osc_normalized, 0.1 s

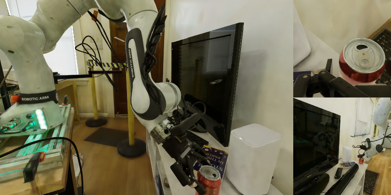R 464 -439 86, 37 -73 -57, -89 -45 0, 88. Camera 167 -666 433, 39 88 -27, 92 -40 0

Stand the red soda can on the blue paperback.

[-0.001, -0.001, 0.002, 0.000, 0.000, 0.000, -1.00]
